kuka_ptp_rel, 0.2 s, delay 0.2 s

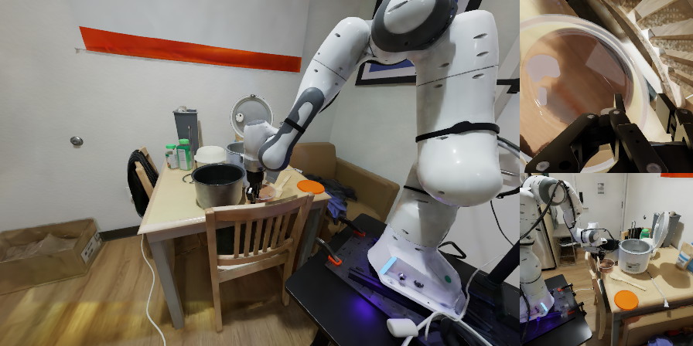R joints 12 19 6 -134 -18 153 3, 496 160 54, 5 -9 -99, -50 86 -10, 36. Camera 16 574 481, 67 -61 -42, -65 -76 5

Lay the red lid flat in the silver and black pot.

PTP_REL {A1 -1.42, A2 -5.47, A3 0.61, A4 -1.45, A5 2.76, A6 -3.51, A7 -3.51}
GRIP(36.4)
